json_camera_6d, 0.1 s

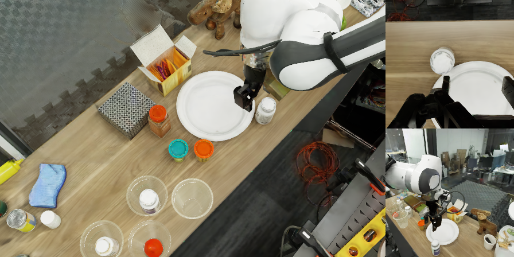R 157 -72 946, 11 50 86, -72 64 -28, 62. Camera 989, 0 -41 -91
{"arm": {"position": [0.157, -0.072, 0.946], "rotation": [0.687, 0.585, -0.431, -0.718, 0.637, -0.281], "gripper": 0.062}}

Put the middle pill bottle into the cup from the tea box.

{"arm": {"position": [0.199, -0.087, 0.969], "rotation": [0.703, 0.579, -0.413, -0.705, 0.645, -0.295], "gripper": 0.061}}
